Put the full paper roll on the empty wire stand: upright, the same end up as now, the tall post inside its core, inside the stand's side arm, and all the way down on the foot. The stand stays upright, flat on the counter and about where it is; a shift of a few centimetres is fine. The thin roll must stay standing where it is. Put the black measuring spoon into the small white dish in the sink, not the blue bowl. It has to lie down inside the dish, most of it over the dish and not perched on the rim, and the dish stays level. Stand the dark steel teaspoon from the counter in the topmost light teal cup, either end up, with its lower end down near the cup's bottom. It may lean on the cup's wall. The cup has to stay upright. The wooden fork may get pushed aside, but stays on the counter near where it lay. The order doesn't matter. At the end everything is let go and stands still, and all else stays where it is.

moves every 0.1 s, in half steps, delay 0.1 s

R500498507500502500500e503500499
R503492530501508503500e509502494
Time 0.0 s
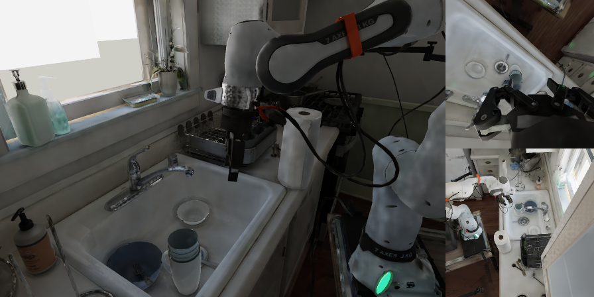C526 R504589394489598486506487401085e628500381

R509482566500518507500e519506484
R518468606502528513500e530510469
R532454643503538518500e544514454
R554442670507546523500e553520439
R577434686510552527500e558528420
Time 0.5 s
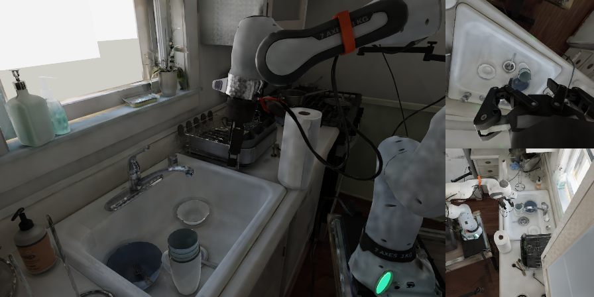C526 R506586410483598490491488401085e629501378

R604430696513556529500e553532404
R630428695516558528500e544538389
R651428687518562527500e529544375
R669428672521562527500e510548368
R681430654524562526500e493550365
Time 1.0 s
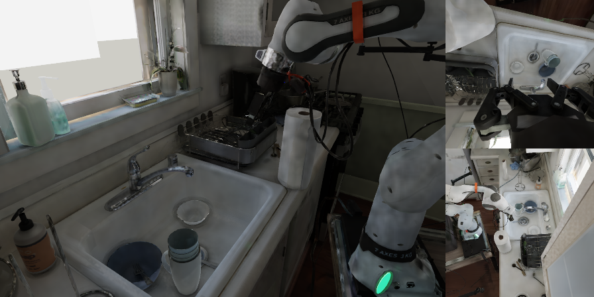C526 R526573450468594509455493411085e634505362

R690432631526560523500e476552366
R689436605526558518500e460554373
R682442582526552516500e448552385
R666450558523546512500e443548400
R641458541521540508500e442544418
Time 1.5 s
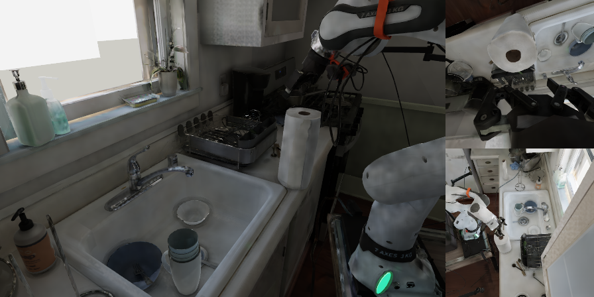C526 R562561475466587536424497435085e629513341

R609468524517530506500e449536437
R570480512514520504500e462528454
R536490503508510502500e475518471
R513496498506502501500
hold
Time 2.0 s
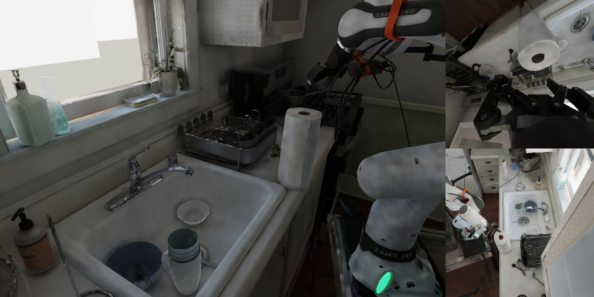C526 R580556480471583548414499449084e622518332

hold
hold
hold
hold
hold
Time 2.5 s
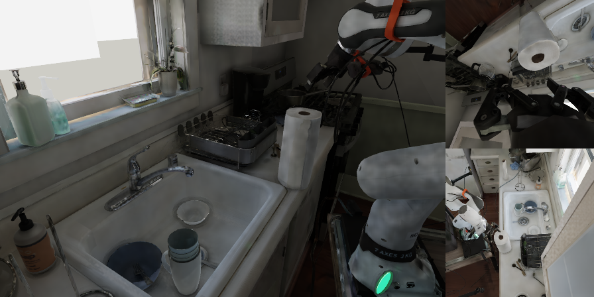C526 R579556480470582549414500449084e622518331

hold
hold
hold
hold
hold
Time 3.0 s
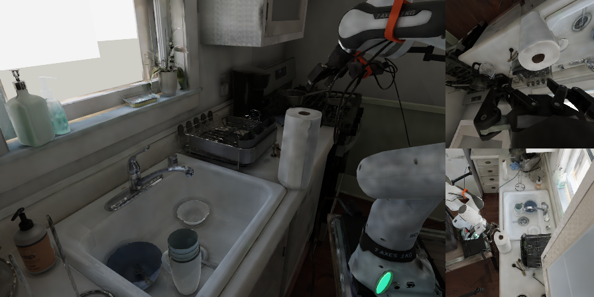C526 R580555480471582550414500449084e621519330

R503530499500502500486
R504560498500502500486
R505586496498502499488
R506598494
R504588498
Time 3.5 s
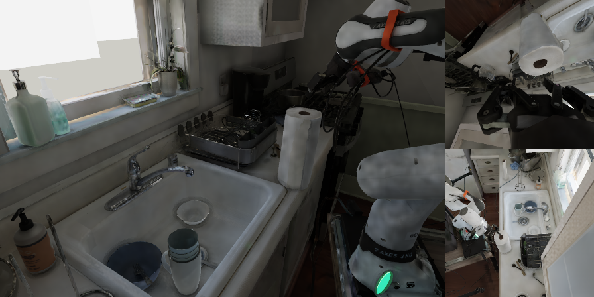C526 R580564480471582550414500449070e621519330

R500576500
R495564504
R490558508
R488540509
R487522506
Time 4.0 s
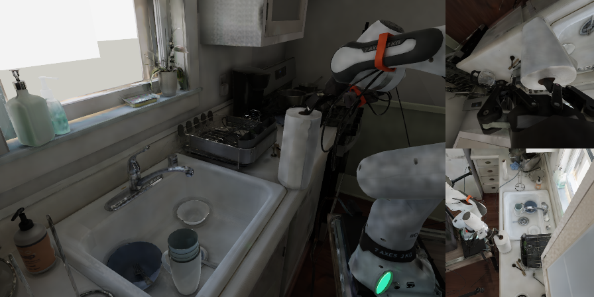C526 R582577480472582550413501451070e621519331

R485510502499498502460
R486504501499498502460
R486504501499498502460
R487504499499498502460
R487504499497498501460
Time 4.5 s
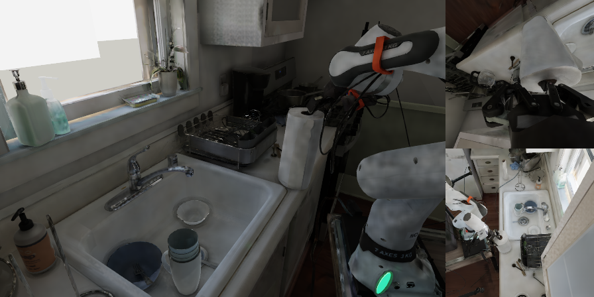C526 R581579481472581551413501451049e621518332

R487504499497498501460
R488504500497498501460
R491504499
R494504499
R496504500
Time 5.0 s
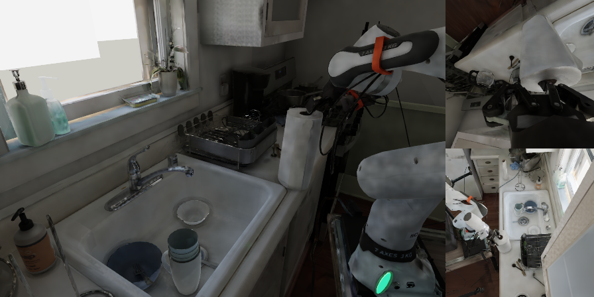C526 R580579481472581551414501450048e622518332

R498504499
R496466500
R492428498
R476394493
R466364491
R445358483
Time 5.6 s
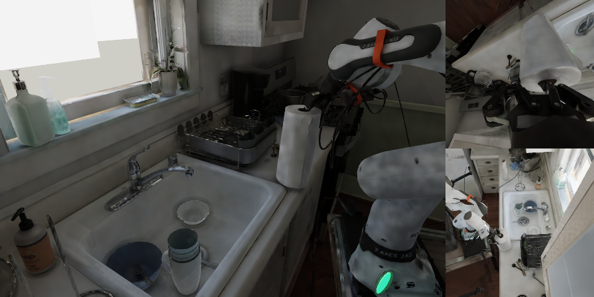C526 R577573480470582548414499449048e622517332

R428364475
R416376468
R411384465
R409388466
R407388467
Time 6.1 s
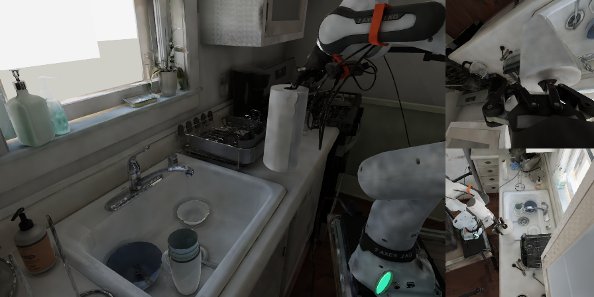C526 R561554475471582549414500448048e620517332

R406388469
R404388473
R403390474
R402390476
R434414486
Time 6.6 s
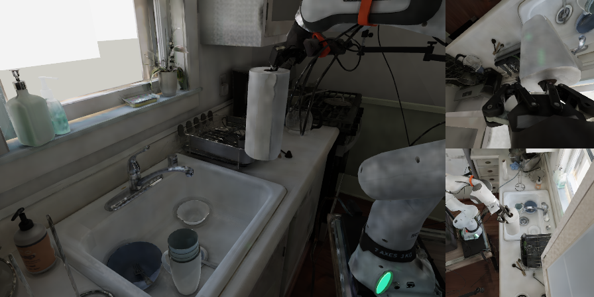C526 R542539468471582550414501448048e618516334

R465438495
R492460505
R508470507
R512474507500506500490
R511474504
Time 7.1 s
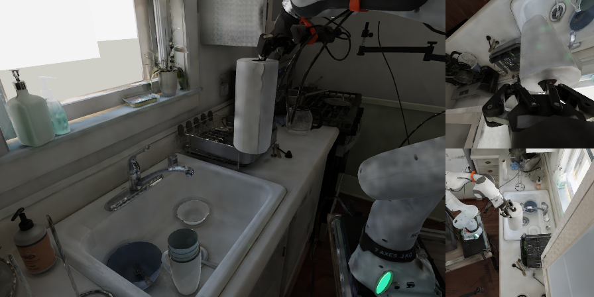C526 R535532467470582548414500448048e615513337

R508480502
R504490500
hold
R501504498
R501504498
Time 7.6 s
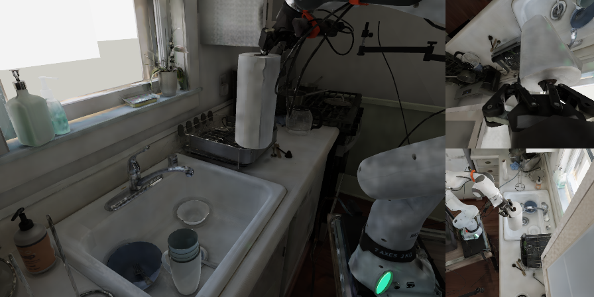C526 R536529467471582549413500450048e614513337

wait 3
R484498495503496499490e503498502
R431486482505482499490e509486524
R354468456509462496490e514466555
R264448416512438496490e513446594
R301454431509446496490e512450589
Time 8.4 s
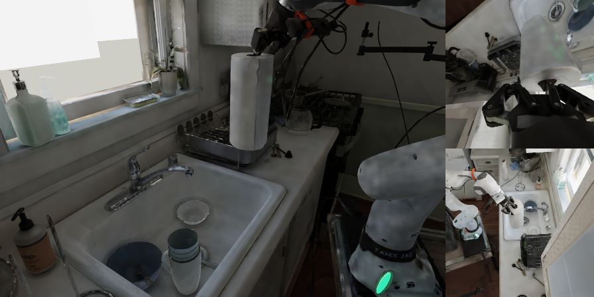C526 R526527462469581549418502443048e614512339

R255446394510434499490e498440616
R218440344512420503490e479436639
R273450372511434502490e479448620
R243446303508420507490e454452634
R325460368506444506490e459466599
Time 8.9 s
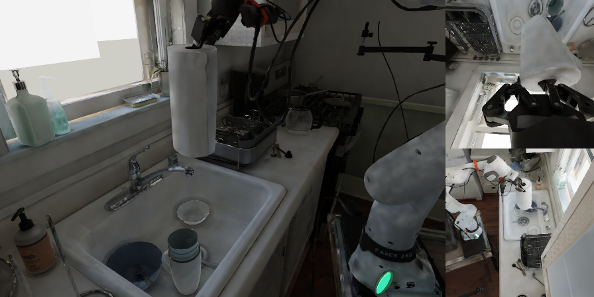C526 R482519435450579536448506415048e614504354

R295448294505430510490e437470612
R355460354505448508490e447480585
R332450275502434513490e425484593
R379462340501452510490e439490570
R370452279498440515490e419494572
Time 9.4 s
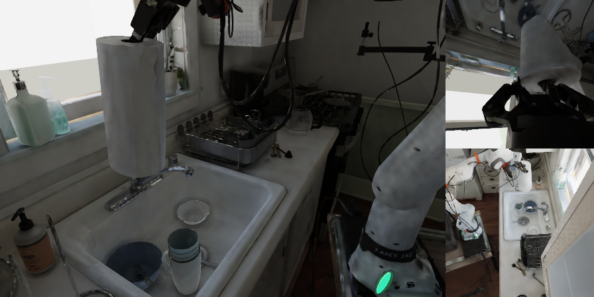C526 R453512399436576515482504402048e607499368

R378448253494438517490e408502568
R404458307496450514490e423502554
R421462321496454514490e421506546
R441470378497468512490e435508533
R455476424499476509490e451506527
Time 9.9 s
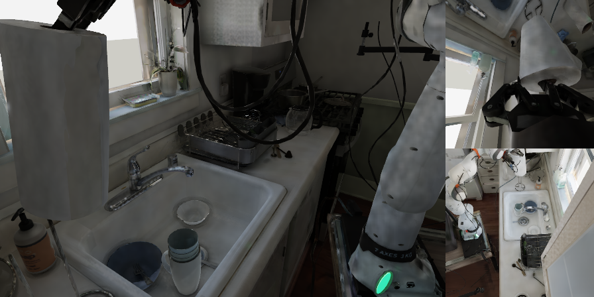C526 R438506361430571491511499401048e597499376

R467486459502484508490
R474490482504490505490
R479492488506492506490
R484494488506494506490
R485496486506494506490
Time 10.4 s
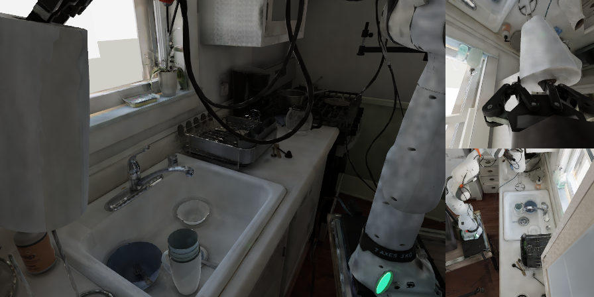C526 R434504355429569486517497402048e593500378

R489496487504494505490
R492498490
R495498497
hold
hold
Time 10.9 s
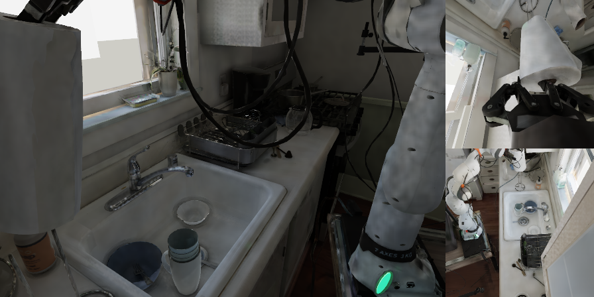C526 R433504353428568485520500402048e591500379

hold
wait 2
R496504502500502496490
R492508502502502492490
R489512503502502489490
R486514501499502486490
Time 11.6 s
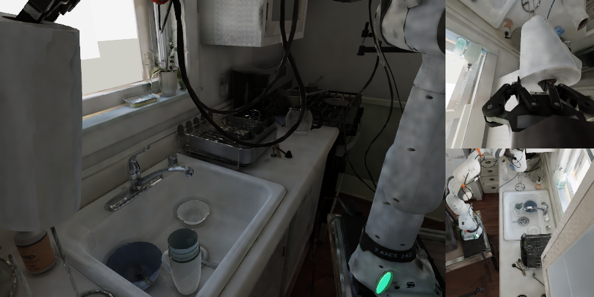C526 R432504354428569486520502402048e590500379

R487510499497502486490
R488510497496502488490
R488512493496502488490
R491514492497502489490
R490514489497502489490
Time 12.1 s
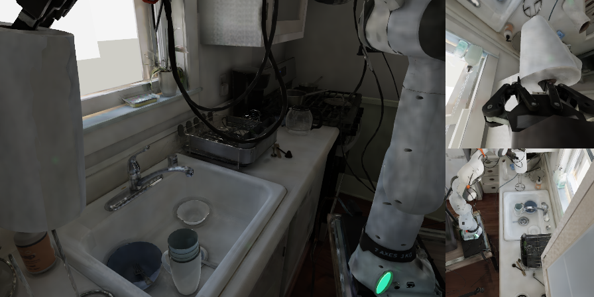C526 R429506355432572487521502402048e584502382

R495512490496502491490
R496512491496502491490
R501514491495504492490
R501516491497504493490
R503518490497504493490
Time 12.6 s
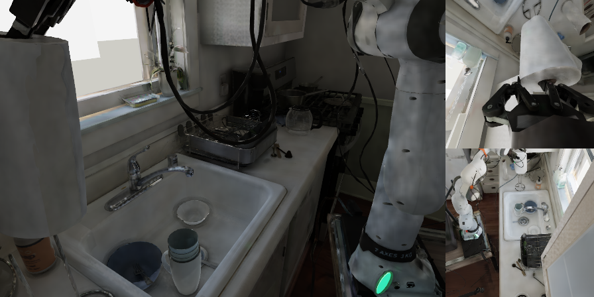C526 R427509355435575487521502402048e580503384

R505516491497504493490
R505518491497504493490
R504520493499504495490
R506522494499504495490
R506524494499504495490
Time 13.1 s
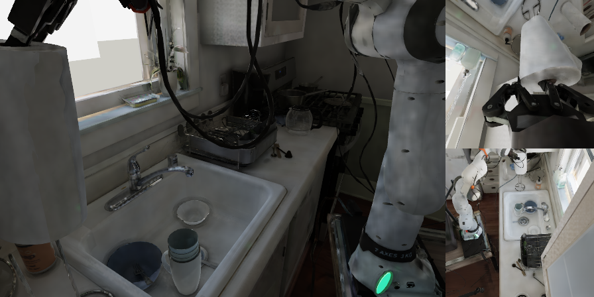C526 R426511354436575487521501402048e579503384

R506524494
R508520495
R508516495
R509512496
R509510496
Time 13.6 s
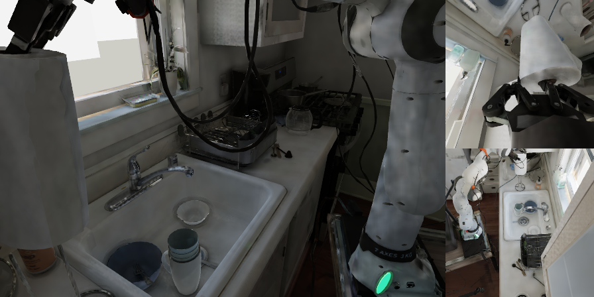C526 R426513354437576487521500402048e579504384

R509508496
R509508496
R509506496
R508504498
R508502502
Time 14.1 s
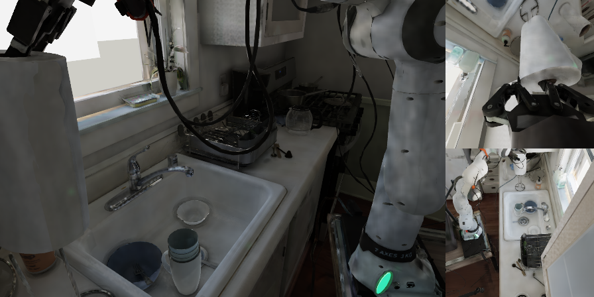C526 R426514353437577487520500402048e579503384

R506500506
R505498508
R504498505
hold
hold
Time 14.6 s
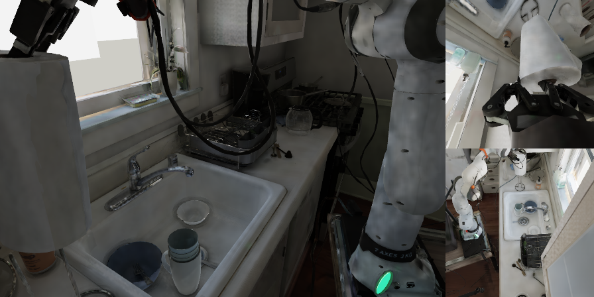C526 R427514354437577488519500402048e580503384

hold
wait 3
R492508502501498494490
R482518506501498487490
R482532506501498487490
R479538499499498490490
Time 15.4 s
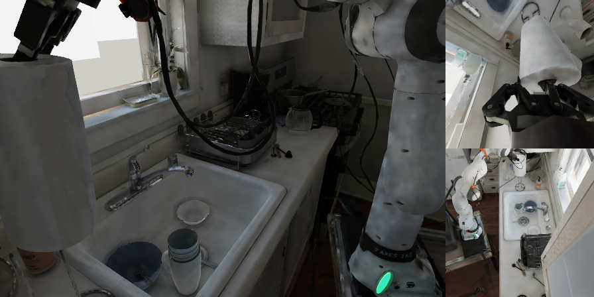C526 R427516355439578489519501402048e579503384

R481552496499498495490
R485562493
R489578491
R491590492
R495582497
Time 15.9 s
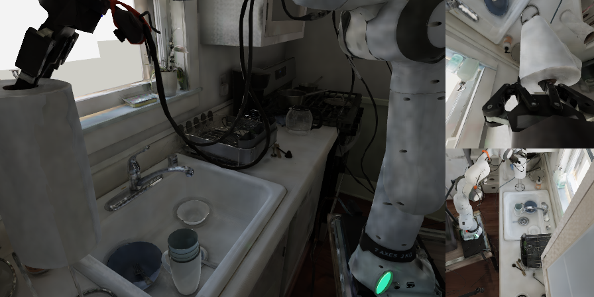C526 R425526354441580488519500402048e577504385

R495584497
R495584497
R494582494501500498490
R492586493
R488590493500500496490
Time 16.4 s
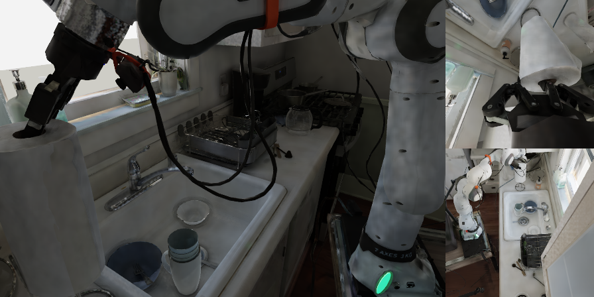C526 R423543353442581488520500402048e577504386

R485590491
R481594489
R480592486
R481586481
R484566483
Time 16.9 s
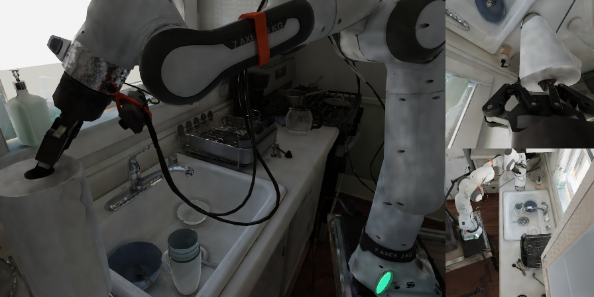C526 R422560353444582489520500402048e574505387

R486554485
R488544488
R490538489
R490534489
R490530489
